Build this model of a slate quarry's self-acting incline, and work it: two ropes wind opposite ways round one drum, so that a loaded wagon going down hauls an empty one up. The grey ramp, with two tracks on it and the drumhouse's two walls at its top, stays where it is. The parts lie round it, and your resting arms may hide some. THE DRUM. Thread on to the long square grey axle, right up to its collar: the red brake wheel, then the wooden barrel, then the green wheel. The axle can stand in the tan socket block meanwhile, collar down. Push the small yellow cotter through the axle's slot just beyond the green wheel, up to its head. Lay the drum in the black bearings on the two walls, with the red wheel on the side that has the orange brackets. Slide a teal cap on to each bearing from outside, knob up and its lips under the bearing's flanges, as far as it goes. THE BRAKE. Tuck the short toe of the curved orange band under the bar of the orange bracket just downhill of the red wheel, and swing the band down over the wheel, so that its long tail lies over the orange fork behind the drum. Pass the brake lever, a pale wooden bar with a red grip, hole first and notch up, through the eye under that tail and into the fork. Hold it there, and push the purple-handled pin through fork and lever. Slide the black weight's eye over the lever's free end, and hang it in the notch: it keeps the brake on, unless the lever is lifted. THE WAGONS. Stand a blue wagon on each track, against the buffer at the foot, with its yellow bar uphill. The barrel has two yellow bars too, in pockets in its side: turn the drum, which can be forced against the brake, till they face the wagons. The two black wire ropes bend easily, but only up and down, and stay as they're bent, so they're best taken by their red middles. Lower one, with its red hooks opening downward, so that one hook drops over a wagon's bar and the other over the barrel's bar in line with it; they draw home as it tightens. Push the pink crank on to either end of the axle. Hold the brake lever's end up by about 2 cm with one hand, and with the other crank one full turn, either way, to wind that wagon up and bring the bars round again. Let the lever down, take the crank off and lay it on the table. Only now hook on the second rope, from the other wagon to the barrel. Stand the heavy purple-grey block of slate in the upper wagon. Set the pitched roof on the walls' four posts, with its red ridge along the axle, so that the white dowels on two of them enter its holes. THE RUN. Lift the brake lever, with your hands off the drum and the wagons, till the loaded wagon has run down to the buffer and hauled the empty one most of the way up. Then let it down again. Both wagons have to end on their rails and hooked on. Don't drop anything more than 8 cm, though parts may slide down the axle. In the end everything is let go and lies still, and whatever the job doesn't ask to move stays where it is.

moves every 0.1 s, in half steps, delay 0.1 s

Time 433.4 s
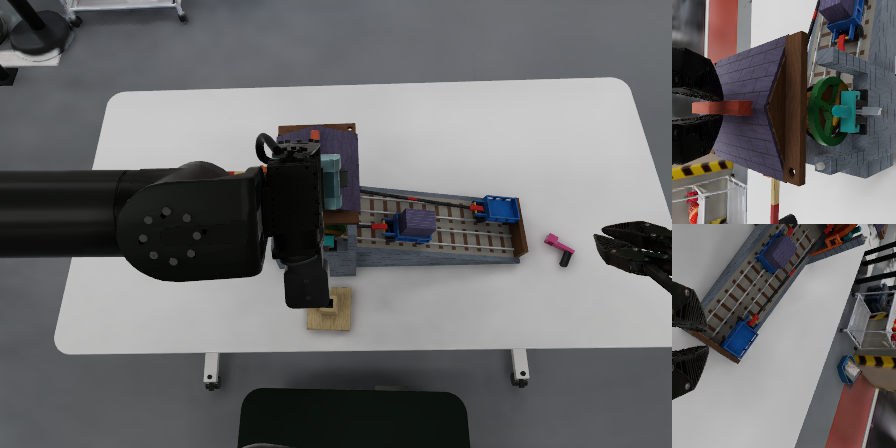C566 R592659315458567561583500556014e626557211 L488641337499577564400500499012e404582281

hold
L502504498
L502504498
hold
hold
hold
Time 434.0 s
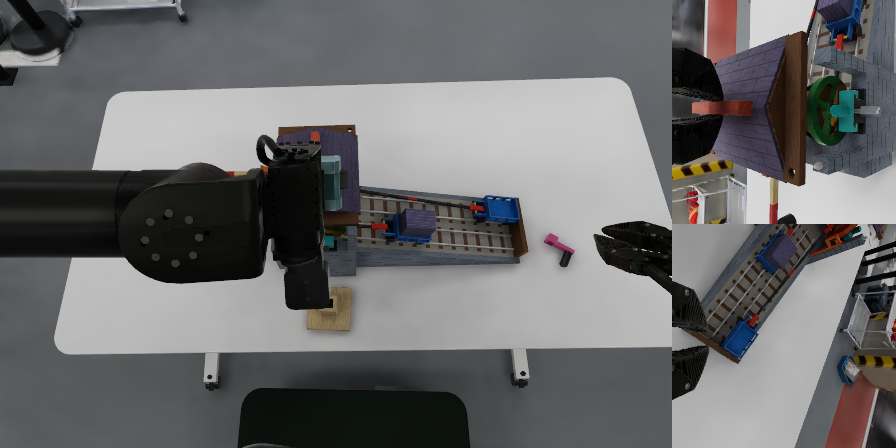C566 R592659315458567561583500556014e626557211 L488641337499577564400500499012e404581281

hold
L500512500
L500522500
L498520498
L498514500
L498512502
L498514500
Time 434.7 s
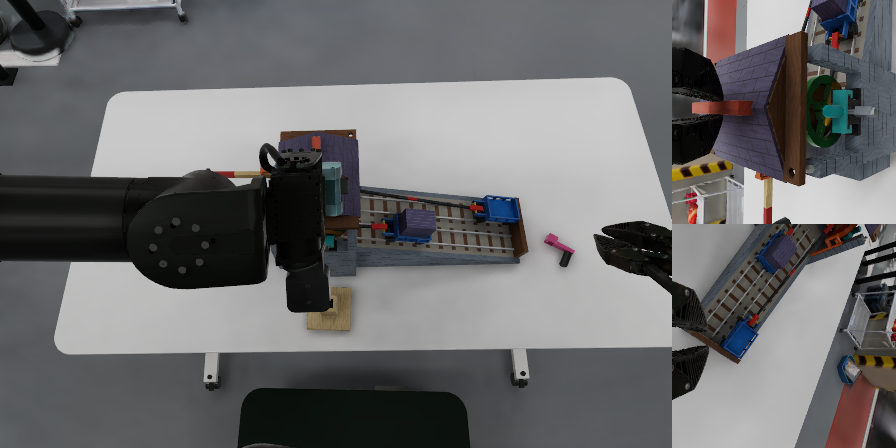C566 R592659315458567561583500556014e626557211 L488644337500577564400500499012e404583282

L498512500
L498512500
L500512502
L500514502
L500514502
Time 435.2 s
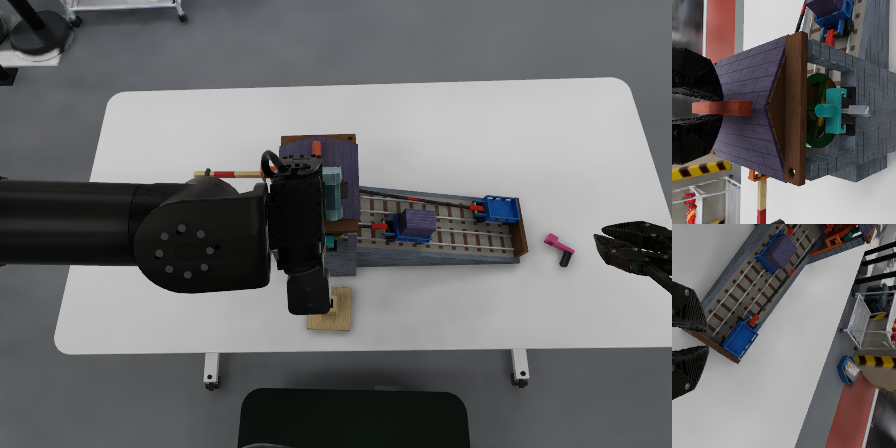C566 R592659315458567561583500556014e626557211 L488647337499577564400500499012e404584282

L500514500
L498514500
L498514500
L498514500
L498514500
L500514500
L498514500
L498514500
L500514500
L500514500
L498514500
L498514500
L500514500
L498514500
L496514500
L496514500498500500514
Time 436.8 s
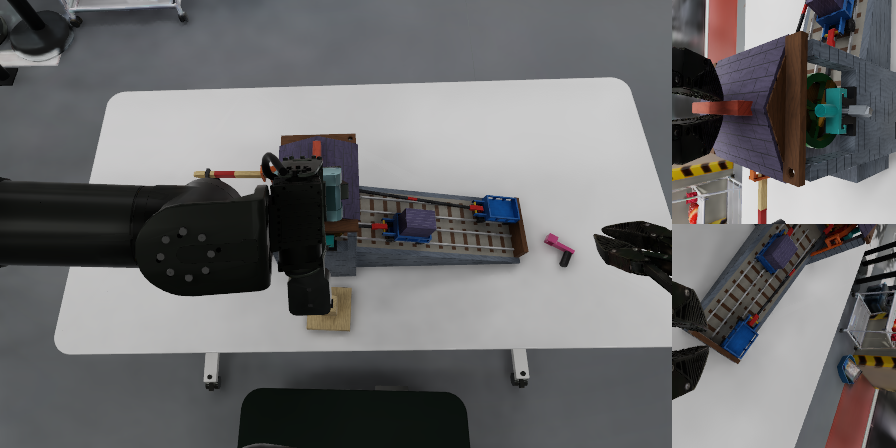C566 R592659315458567561583500556014e626557211 L488647337499577564400500499012e404585282

L496512500498500500512
L496510500498498500510
L496502502
L496502502
hold
